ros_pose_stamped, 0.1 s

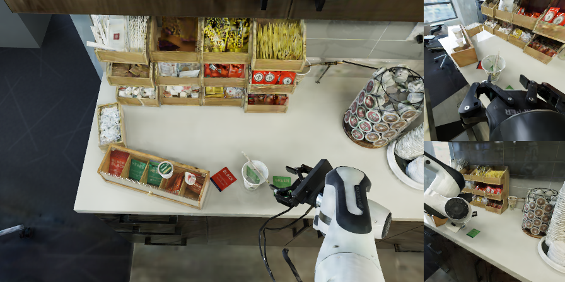R 511 -64 128, 50 66 -56, 79 -61 -1, 81. Camera 126 120 1112, 45 4 -89, 10 -100 1
pose: {position: {x: 0.5114, y: -0.0640, z: 0.1284}, orientation: {x: -0.792, y: -0.390, z: -0.420, w: 0.211}}
gripper: {position: 0.0810}

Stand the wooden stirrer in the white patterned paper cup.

pose: {position: {x: 0.4970, y: -0.0446, z: 0.1410}, orientation: {x: -0.814, y: -0.350, z: -0.422, w: 0.190}}
gripper: {position: 0.0751}
